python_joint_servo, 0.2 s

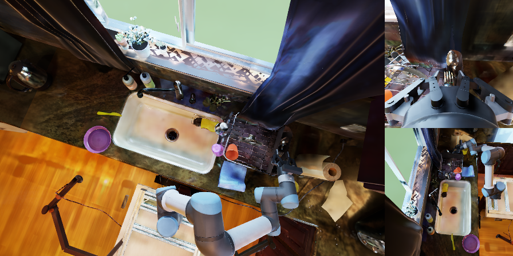R joints -247 -60 96 -151 -37 -59, 574 -498 187, 83 7 -55, 8 -100 0, 51. Camera 396 -20 1271, 15 5 -99, 30 -95 0
arm.servo_j([-4.305, -1.056, 1.670, -2.634, -0.652, -1.022])
arm.gripper.move(0.051)

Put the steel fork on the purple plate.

arm.servo_j([-4.301, -1.055, 1.670, -2.638, -0.654, -1.020])
